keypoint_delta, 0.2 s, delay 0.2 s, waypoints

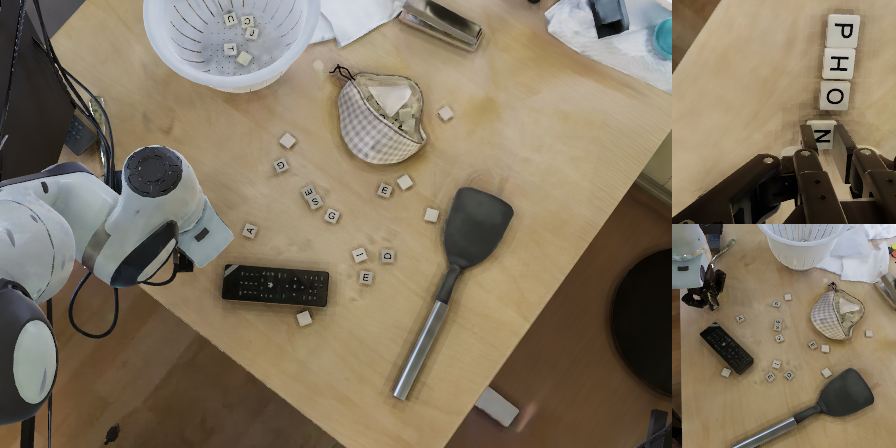R -226 1398 343, -1 100 -1, -2 1 100, 17. Camera 1421, 0 97 26, 100 0 0

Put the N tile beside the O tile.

R505506507501500519502500485
